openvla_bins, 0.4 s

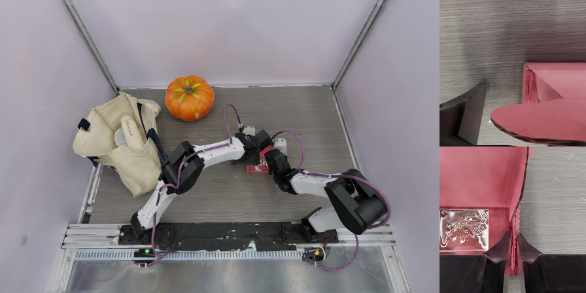R 241 73 1038, 11 -37 92, 99 -8 -15, 8. L 104 63 1049, 1 4 100, 100 1 -1, 66. Camera 962, -2 -50 -87

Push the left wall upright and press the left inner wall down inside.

128 128 128 128 129 128 70 128 128 128 128 128 128 193
